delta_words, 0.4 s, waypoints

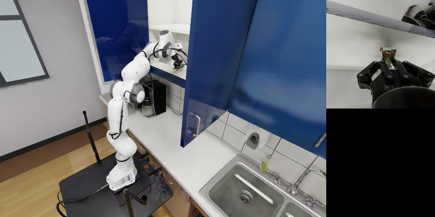R 122 412 1279, 34 83 45, -77 -3 63, 29. Camera 1275, 0 54 84, 100 0 0

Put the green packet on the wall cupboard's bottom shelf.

R right 6 down 7 away 3 tipright 2 open 37
